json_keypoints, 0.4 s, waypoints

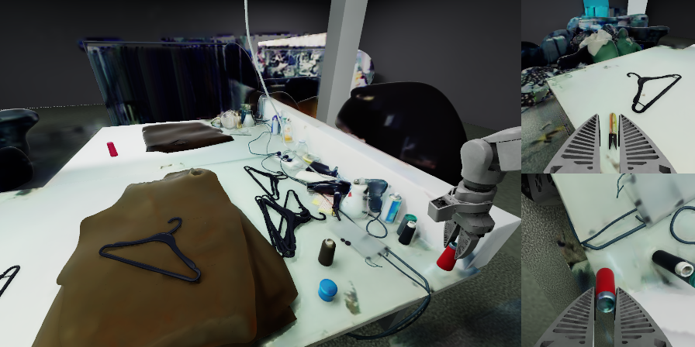R 320 -574 124, 0 -21 -98, 100 -3 0, 33. L -93 686 95, 32 80 -50, 93 -37 0, 32. Base. Camera -120 23 649, 87 -1 -50, -1 -100 0
{"right": {"points": [320.3, -549.0, 241.0, 293.1, -572.9, 123.5, 346.5, -574.6, 123.6]}, "left": {"points": [-131.0, 589.6, 155.4, -68.2, 676.5, 95.5, -116.9, 695.8, 95.4]}, "base": [0.0, 0.0, 0.000]}

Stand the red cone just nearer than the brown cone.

{"right": {"points": [338.3, -424.0, 230.5, 327.6, -460.7, 114.5, 369.6, -442.4, 113.9]}, "left": {"points": [-130.8, 589.5, 155.6, -67.2, 676.2, 95.8, -117.4, 696.1, 95.6]}}
